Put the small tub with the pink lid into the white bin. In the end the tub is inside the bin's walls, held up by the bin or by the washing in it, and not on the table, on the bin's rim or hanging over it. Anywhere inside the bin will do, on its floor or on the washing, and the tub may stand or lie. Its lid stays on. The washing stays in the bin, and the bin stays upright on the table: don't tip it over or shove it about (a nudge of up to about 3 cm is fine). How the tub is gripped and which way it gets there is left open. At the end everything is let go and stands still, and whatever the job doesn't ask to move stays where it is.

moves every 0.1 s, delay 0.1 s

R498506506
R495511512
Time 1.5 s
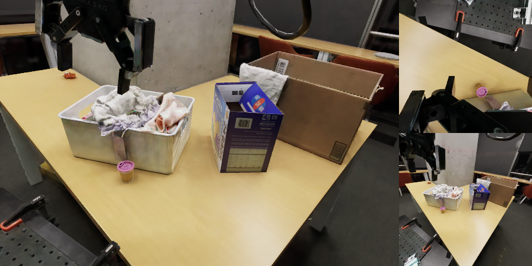C531 R462536332479598504406479528088e383459254

R489526528502498498500
R484538542503497496500
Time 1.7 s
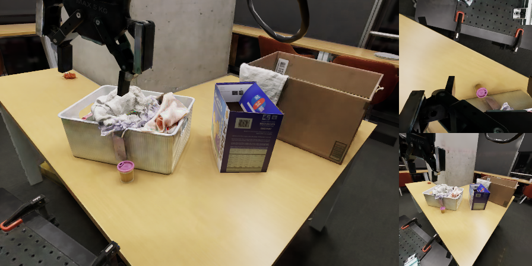C531 R462537332479598503406479527088e384458254

R478551556506495493500
R474559562508494491500
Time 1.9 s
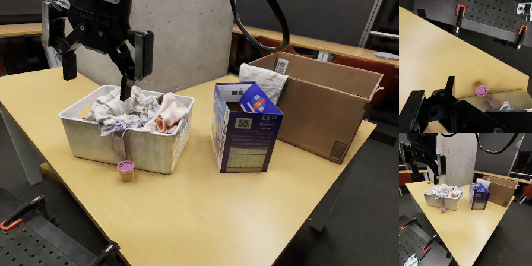C531 R461542338482598504405482524088e384458256

R474563563510493490500
R474565560511492489500
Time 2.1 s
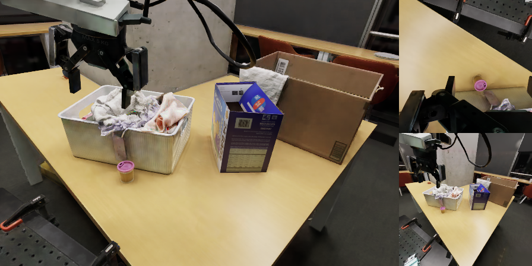C531 R458551348487599507403486520088e385458258

R477566557511492489500
R479566555511492490500
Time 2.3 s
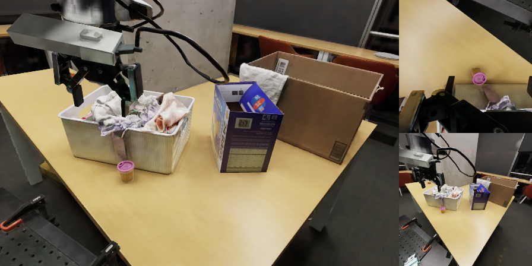C531 R455561357493599511401491514088e387457261

R482569553509494492500
R486571552507495494500
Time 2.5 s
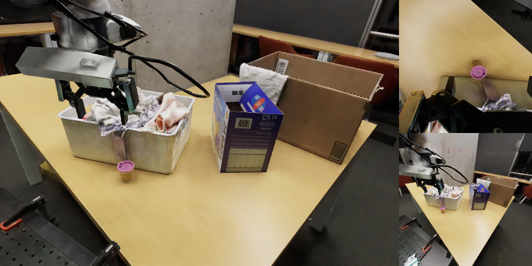C531 R451571365498599516401497510088e389457267

R491575549504496497500
R495579547502497499500
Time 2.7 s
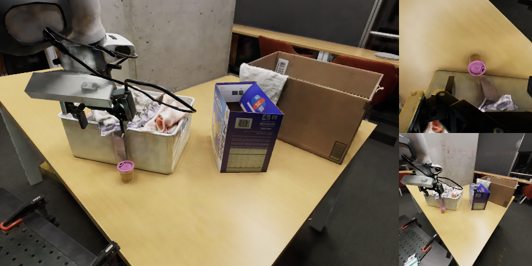C531 R449581372501598520400499508088e392458275

R501577543
R505574541
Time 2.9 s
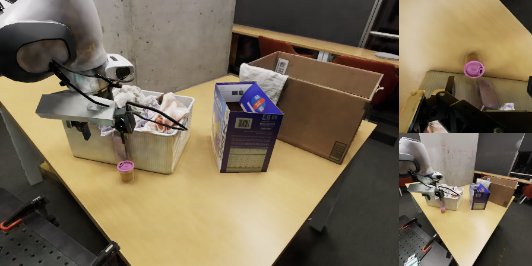C531 R447593377501598521400499507088e395460287

R507559535
R507544528
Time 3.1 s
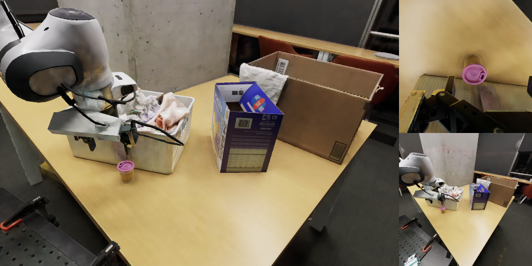C531 R447604382501598520400499507088e399463298

R506524520
R506508513
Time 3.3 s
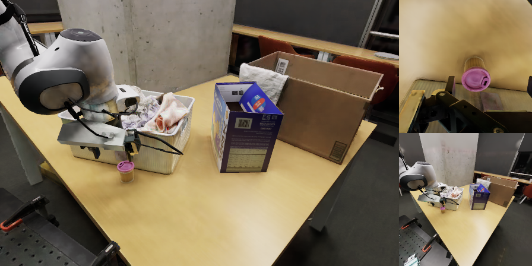C531 R448612385501598519400500506088e401468307

R505497508
R503493506
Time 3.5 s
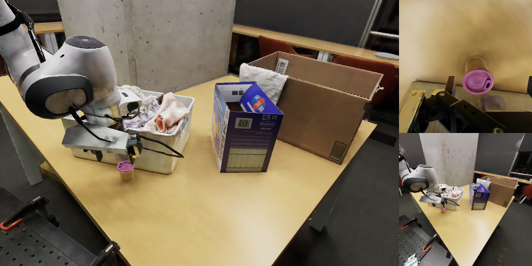C531 R448615386501598519400500506088e402469309

R502493504
R500494504
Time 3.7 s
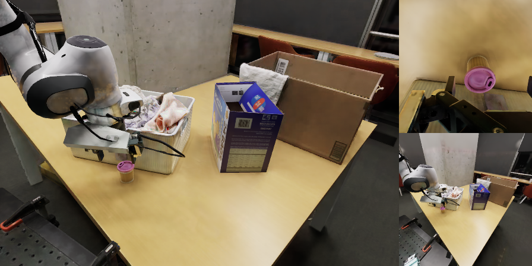C531 R449614387501598519400500506088e402469310

R500494503
R500495502
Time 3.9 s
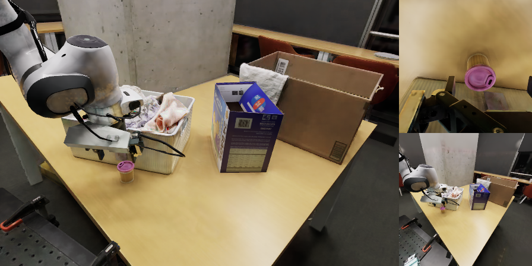C531 R449614387501598520400500506088e402469310

R500496500
R499497499
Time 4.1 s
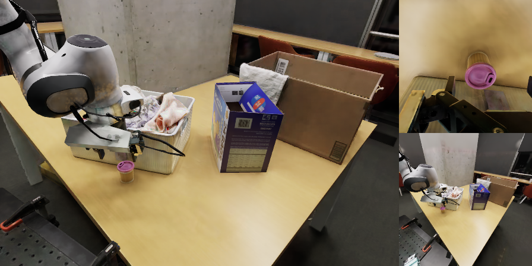C531 R449614388501598521400500506088e402469309

R499497499
R499498498
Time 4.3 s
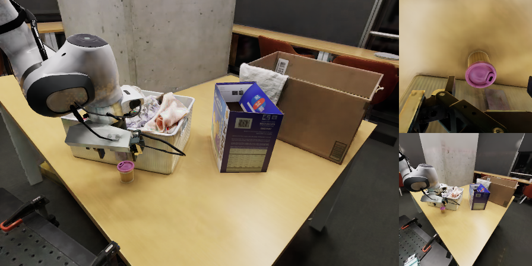C531 R449613388501598521400500506088e402469309

R498499498
R498500497
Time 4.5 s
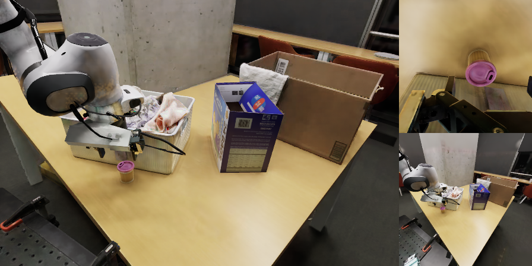C531 R449613388501598521400500506088e402469309

R498501497
R498501497
R498501497
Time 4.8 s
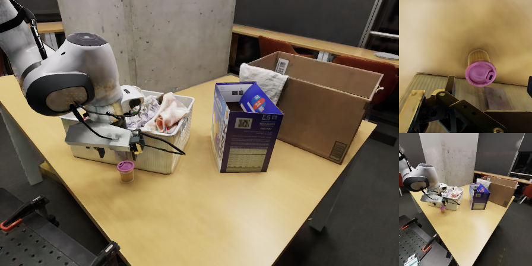C531 R449613388501598521400500506088e402469309

R499500498
hold
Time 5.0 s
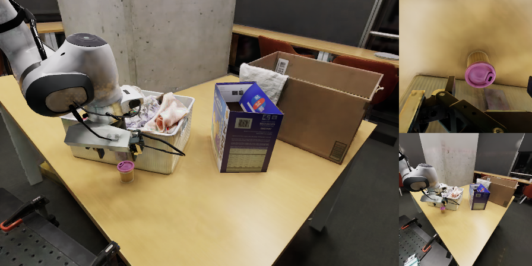C531 R449613388501598521400500506088e402469309

hold
hold
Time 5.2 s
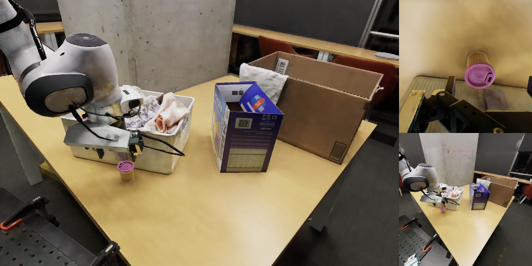C531 R449613387501598521400500506088e402469309

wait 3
R501508504
R502516507
R504532514
R507546520
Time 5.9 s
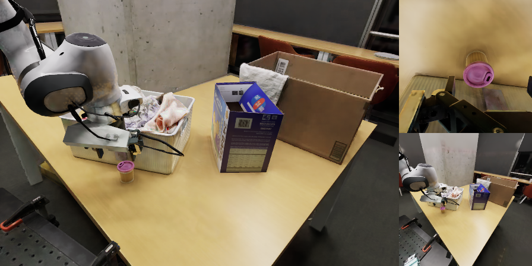C531 R448613388500598521400499506088e402469309

R510551523
R512551524
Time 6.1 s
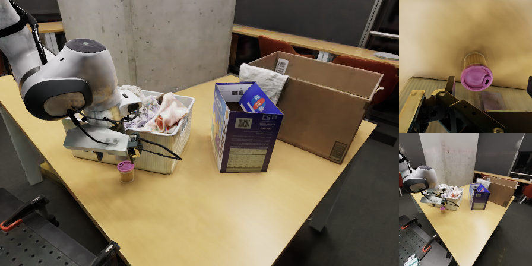C531 R448617389500598521400499506088e404471312

R512542522
R511531519
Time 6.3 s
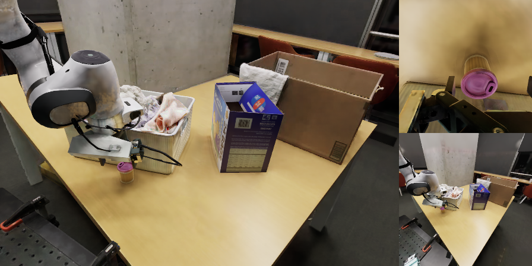C531 R448623391500598521400499506088e406475316

R509520515
R508513512
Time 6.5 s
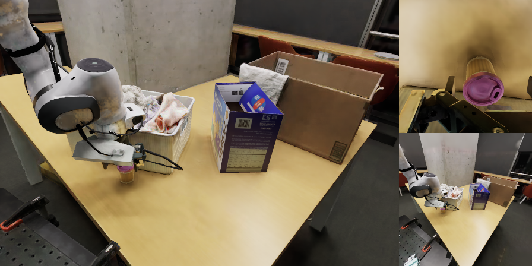C531 R449627392500598520400499506088e407477319

R507510510
R506509509
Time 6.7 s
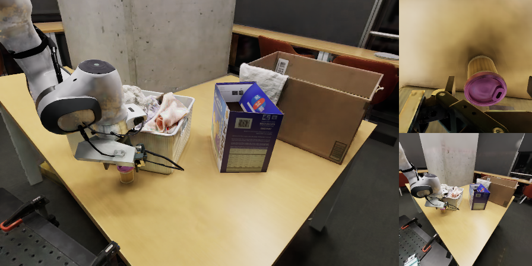C531 R449627393500598520400499506088e408478320

R505510508500501499460
R505510508500501499460
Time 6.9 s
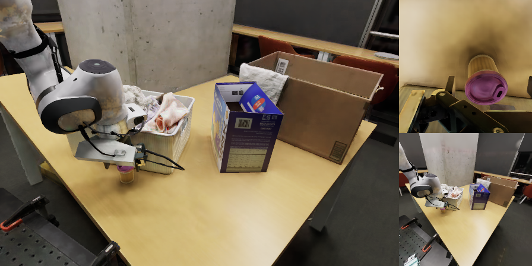C531 R450627393501598521400499506087e408478320

R504510507500501499460
R504509505500501499460
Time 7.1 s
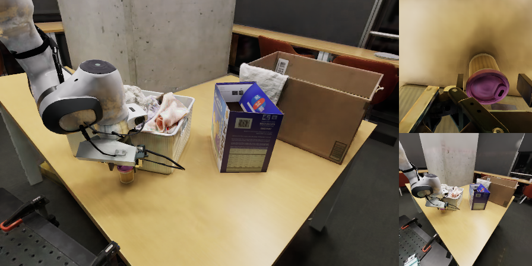C531 R450628394501598521400500506060e408479320

R502506503500500500460
R499506500499500500460
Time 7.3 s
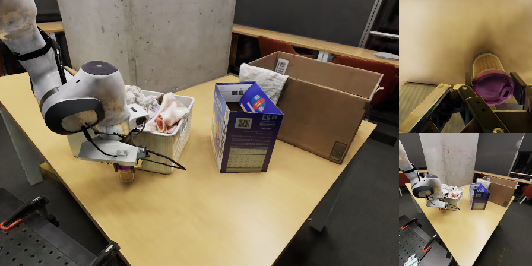C531 R451628395502598521400500507051e409480321

R498506498499500500460
R498506498499500500460
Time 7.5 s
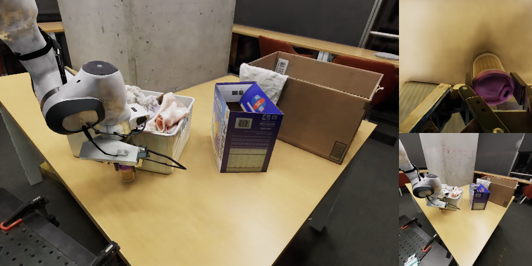C531 R451628395502598522400500507051e409480321

R498506498
R498506498
R498506498
R498506498
R498506498
R498506498
R498506498
R498506498
R498506498
R498506498
R498506498
R498506498
R498506498
R498506498
R498506498
R498506498
R498506498
R498501496
R498496494
R497484490
R496471485
R494452479
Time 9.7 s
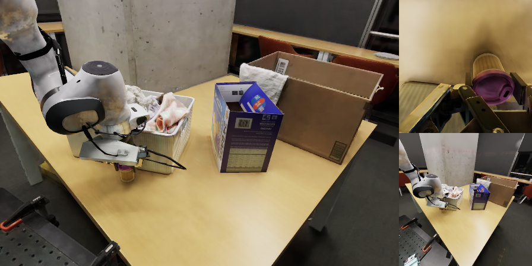C531 R451628395502598522400500507051e408480321

R491434474
R486420470
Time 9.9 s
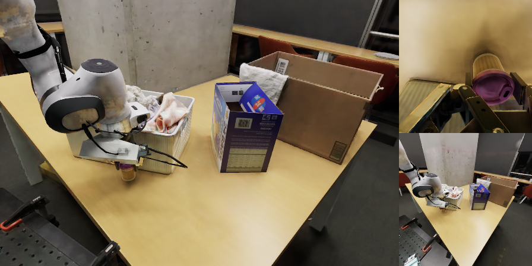C531 R452625395503598522400501507051e407478320

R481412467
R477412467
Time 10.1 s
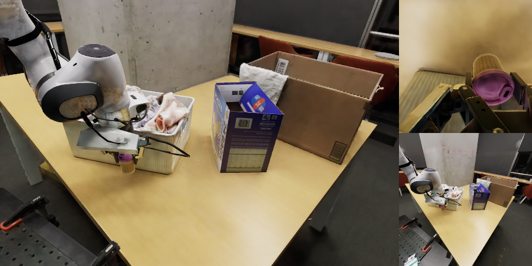C531 R453616393503598522400502506047e404473314

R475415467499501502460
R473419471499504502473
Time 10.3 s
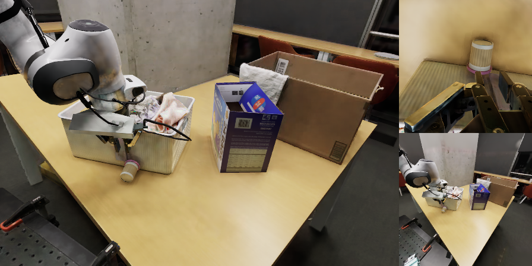C531 R451604392503598522400502506018e400467305

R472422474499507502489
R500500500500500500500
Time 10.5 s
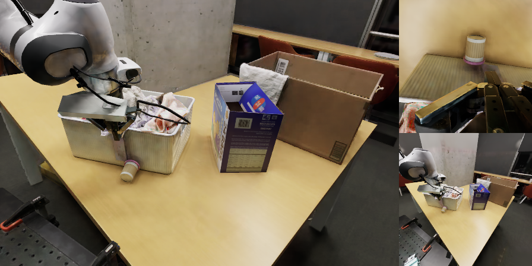C531 R448593390503597522400501507001e397462296

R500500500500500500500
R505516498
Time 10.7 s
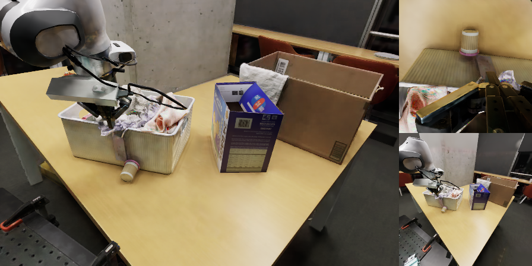C531 R446587391502597524400500508000e395460291

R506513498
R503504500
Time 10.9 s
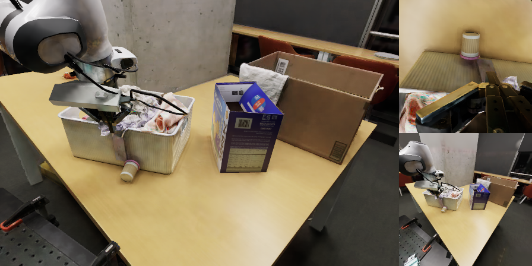C531 R447591390502597522400501508000e396461293

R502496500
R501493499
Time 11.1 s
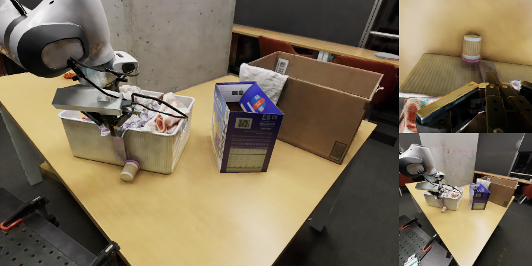C531 R447592390503598521400501508000e397462295

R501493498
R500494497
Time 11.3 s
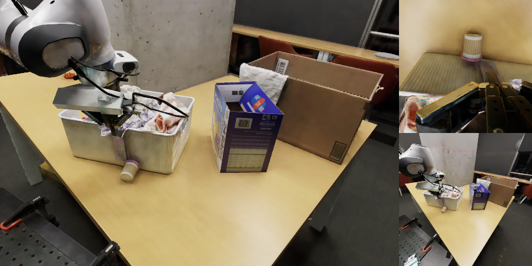C531 R448592391503598522400501508000e397462296

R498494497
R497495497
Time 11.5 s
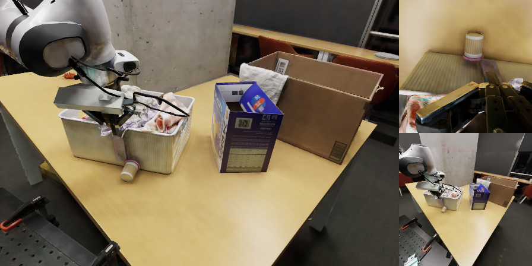C531 R448592391503598522400501508000e397462295

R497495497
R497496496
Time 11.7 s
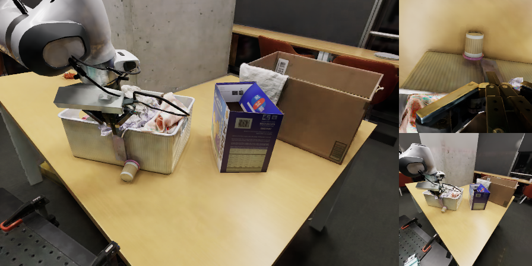C531 R448591391503597522400502508000e396462295

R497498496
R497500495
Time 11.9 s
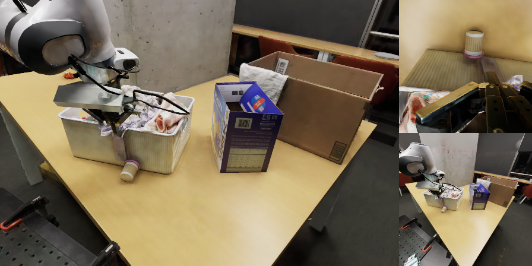C531 R448590391503597523400502508000e396462295

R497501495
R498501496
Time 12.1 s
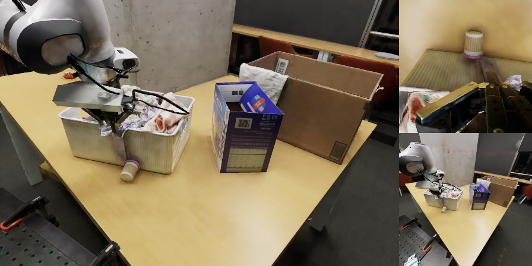C531 R448590391503597523400501508000e396461294

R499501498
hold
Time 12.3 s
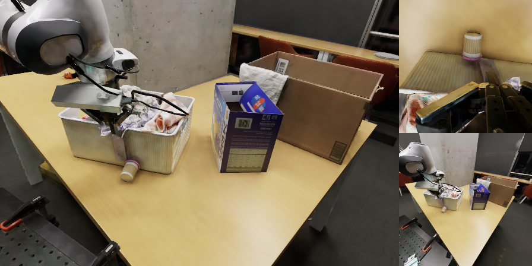C531 R448590390503597522400501508000e396461294

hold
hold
